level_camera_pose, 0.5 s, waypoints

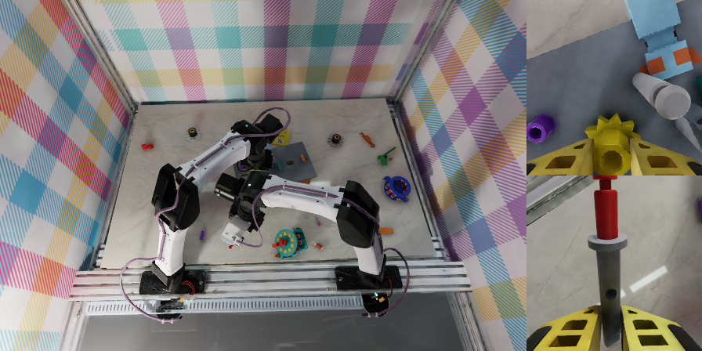R -68 857 309, -20 98 -8, -87 -14 47, 11. L -25 827 509, 2 97 26, 100 -1 -7, 22. Camera 959, -1 87 49, 100 1 0
R483714327480598492413486547011 L494707377502597526600499493022

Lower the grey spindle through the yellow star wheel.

R485708326479597492413485546000 L494707377502597526600500493000
